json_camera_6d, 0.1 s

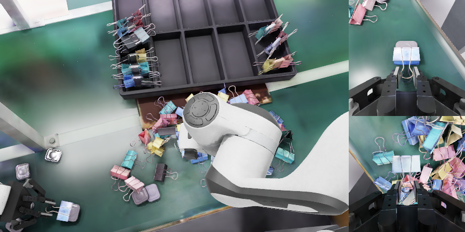R 147 104 838, 31 35 88, 8 -93 35, 23. L -354 256 857, 56 38 74, -16 92 -35, 22. Camera 936, 0 -37 -93
{"right": {"position": [0.147, 0.104, 0.838], "rotation": [-0.949, 0.038, 0.313, 0.077, -0.935, 0.346], "gripper": 0.023}, "left": {"position": [-0.354, 0.256, 0.857], "rotation": [0.812, -0.073, -0.579, -0.165, 0.923, -0.347], "gripper": 0.022}}

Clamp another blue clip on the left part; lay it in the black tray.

{"right": {"position": [0.134, 0.105, 0.821], "rotation": [-0.962, 0.012, 0.274, 0.085, -0.936, 0.342], "gripper": 0.000}, "left": {"position": [-0.354, 0.256, 0.857], "rotation": [0.812, -0.073, -0.579, -0.165, 0.923, -0.347], "gripper": 0.000}}
